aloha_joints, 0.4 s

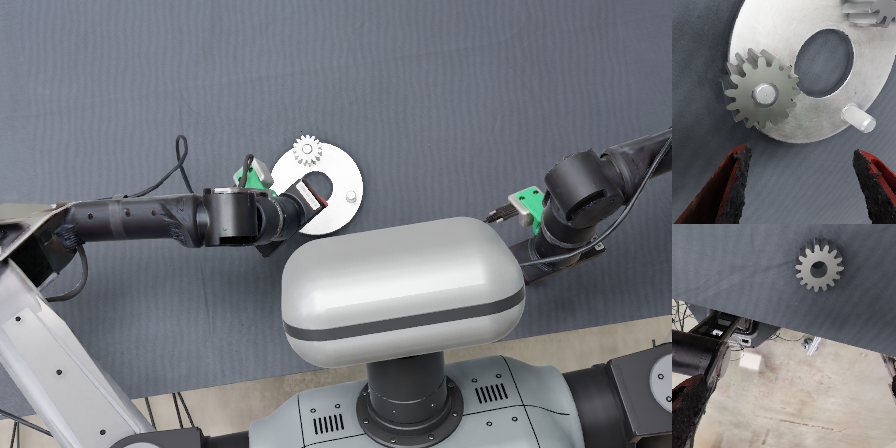R joints 25 125 -24 -2 -89 88, 156 -229 145, -29 3 -96, 21 -97 -9, 95. L joints -13 145 -47 40 73 -127, 299 60 63, 12 -37 -92, 44 -81 39, 55. Camera 78 59 1314, 16 -3 -99, -18 -98 0
[-0.219, 2.539, -0.816, 0.706, 1.282, -2.210, 0.58, 0.434, 2.181, -0.427, -0.034, -1.549, 1.532, 0.99]

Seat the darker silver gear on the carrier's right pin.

[-0.047, 2.419, -0.687, 1.069, 1.169, -2.480, 0.58, 0.434, 2.181, -0.427, -0.034, -1.549, 1.532, 0.99]
